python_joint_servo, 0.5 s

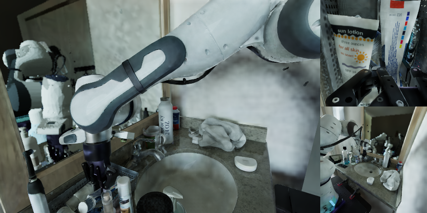R joints 15 37 3 -87 7 121 -80, 656 238 48, -8 12 -99, -100 -5 7, 29. Camera 288 454 414, 54 -80 -26, -84 -55 -4
arm.servo_j([0.266, 0.647, 0.048, -1.518, 0.125, 2.120, -1.404])
arm.gripper.move(0.029)

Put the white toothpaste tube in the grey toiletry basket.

arm.servo_j([0.276, 0.635, 0.043, -1.547, 0.130, 2.155, -1.414])
arm.gripper.move(0.000)
